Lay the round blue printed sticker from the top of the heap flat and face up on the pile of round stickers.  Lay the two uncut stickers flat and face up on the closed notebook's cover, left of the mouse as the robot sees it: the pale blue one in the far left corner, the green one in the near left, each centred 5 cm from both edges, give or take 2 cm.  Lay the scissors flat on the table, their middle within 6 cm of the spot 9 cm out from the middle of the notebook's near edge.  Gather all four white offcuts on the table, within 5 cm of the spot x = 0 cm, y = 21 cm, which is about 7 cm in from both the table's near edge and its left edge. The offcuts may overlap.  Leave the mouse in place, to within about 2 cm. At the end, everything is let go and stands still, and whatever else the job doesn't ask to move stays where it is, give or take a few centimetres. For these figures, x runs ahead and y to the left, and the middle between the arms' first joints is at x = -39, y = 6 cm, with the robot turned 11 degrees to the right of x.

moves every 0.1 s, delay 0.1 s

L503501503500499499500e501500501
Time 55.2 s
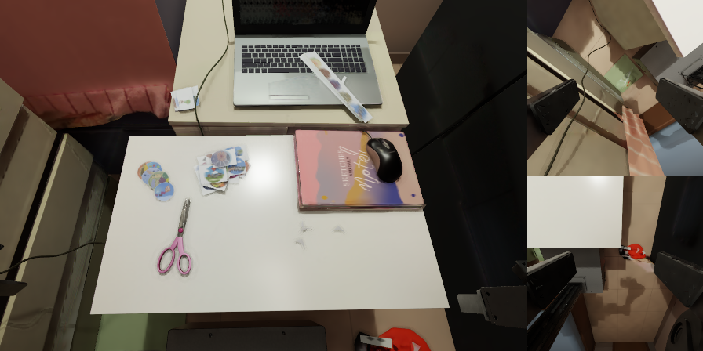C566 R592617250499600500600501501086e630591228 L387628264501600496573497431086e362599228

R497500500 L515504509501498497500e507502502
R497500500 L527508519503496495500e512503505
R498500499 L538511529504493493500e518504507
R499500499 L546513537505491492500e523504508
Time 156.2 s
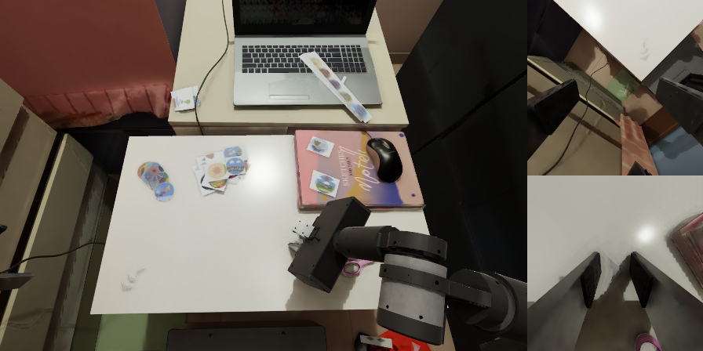C566 R520648281471593520555500583030e602594239 L408604267507599507568501426086e371583241

hold
R500500500
R501499499
R501499499
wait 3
R499501500
R499502501
R499501501500500500470
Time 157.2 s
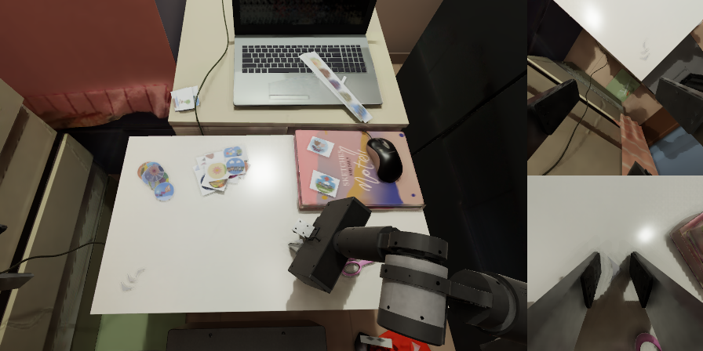C566 R521648281471593520556500583030e603594239 L408604267507599507568501426086e371583241

R500500500500500500470
R500500500500500500486
R500500500500500500486
R500500500500500500486
R500484500
R500468500
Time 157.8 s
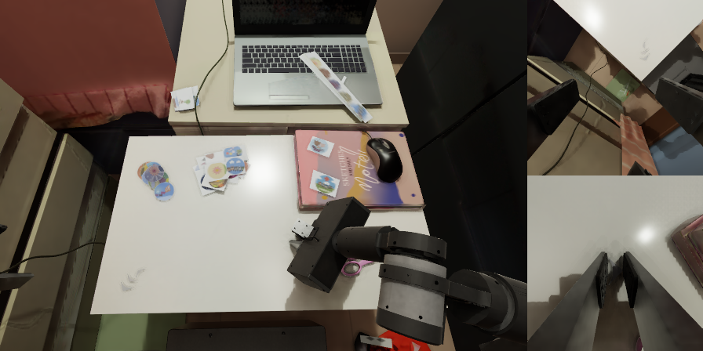C566 R520647281470593520556500583015e602593240 L408604267507599507568501426086e371583241

R500463501
R499462500
R499461500e488491507
R500462500e485494506
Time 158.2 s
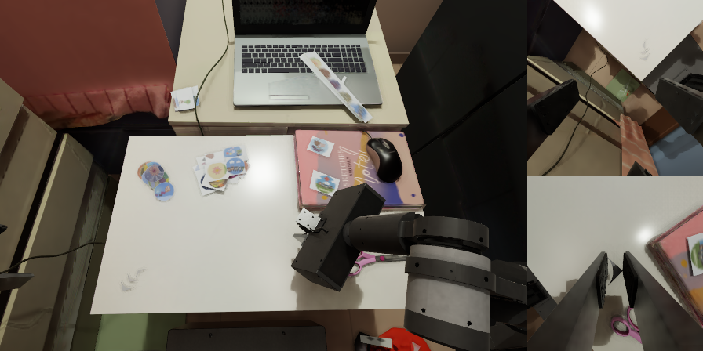C566 R520632281470593520556500583015e601586243 L408604267507599507568501426086e371583241

R500480499
R499494500
hold
hold
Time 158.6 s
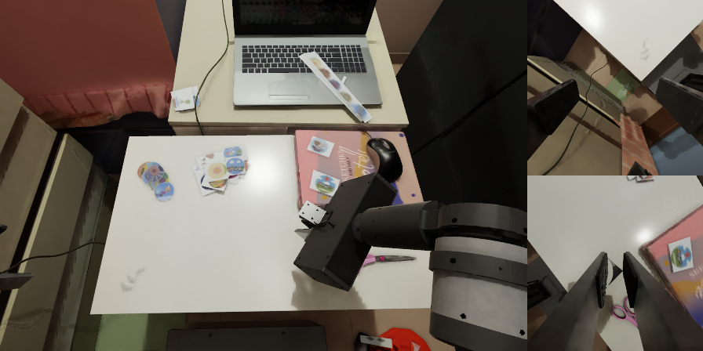C566 R520624281470593520556500583015e597585244 L408604267507599507568501426086e371583241

R496502500e498501500
R483507502501500502490e492504500
R467514505502501505490e485507499
R453520506503501507490e478511498
R442522505504500508490e471513497
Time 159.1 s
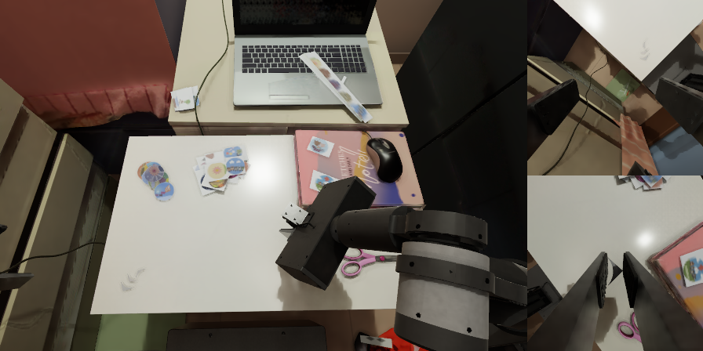C566 R513627282467592522556501583015e594586244 L408604267507599507568501426086e371583241

R432524502505499509490e466514495
R426523498506497510490e464514492
R423520492507495511490e463514489
R421516484507494512490e463514487
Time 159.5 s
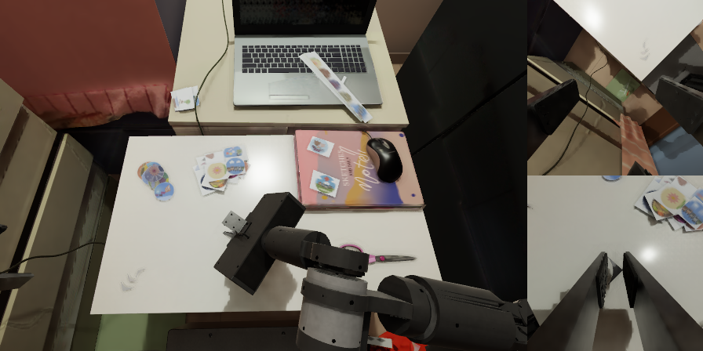C566 R481638283453584528554502584015e579593241 L408604267507599507568501426086e371583241

R424511478507493512490e464512485
R428506474508492511490e466511484
R438501471507492510490e471508485
R447498471506492509490e476506486
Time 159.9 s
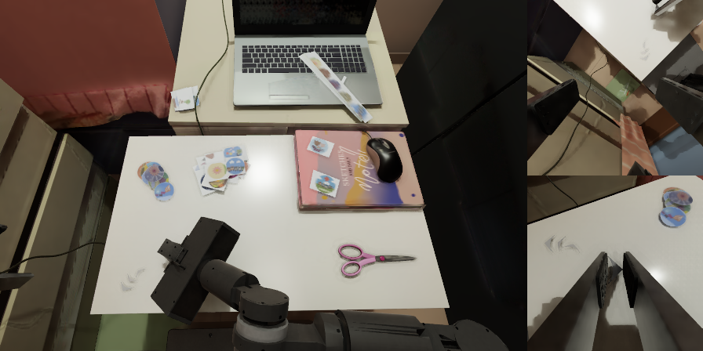C566 R450643273436571531545501589015e564598235 L408604267507599507568501426086e371583241

R461497476504493507490e483504489
R478497485502496504490e491502494
R492499495e497501498
hold
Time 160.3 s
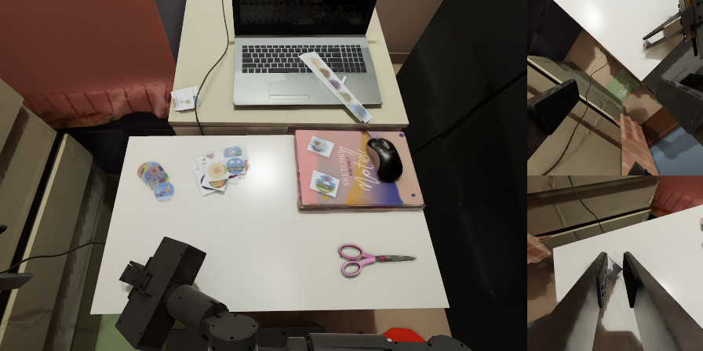C566 R436642265428563529537500593015e558599231 L408604267507599507568501426086e371583241

hold
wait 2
R500506500
R500512500
R501509500
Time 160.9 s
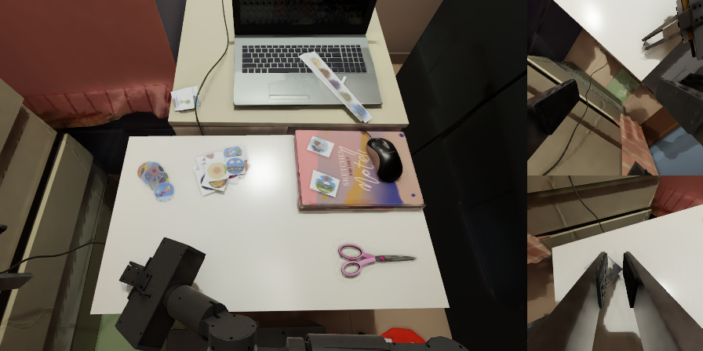C566 R436643265428563529537500593015e557600230 L408604267507599507568501426086e371583241

R501503499500500500514e503494506
R500501500500500500512e502493506
hold
hold
